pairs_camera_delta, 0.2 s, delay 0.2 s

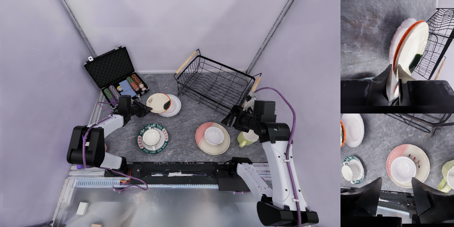R 291 45 700, -20 -18 96, 93 28 25, 64. L -130 -27 893, 46 -26 85, 44 -77 -47, 10. Camera 851, -3 -49 -87

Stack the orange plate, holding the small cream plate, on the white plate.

R: position x=+0 y=+0 z=+0 rotation rx=-0.1 ry=+0.0 rz=+0.0 grip=+1 | L: position x=+45 y=-17 z=+19 rotation rx=+0.4 ry=+3.3 rz=+6.0 grip=-10
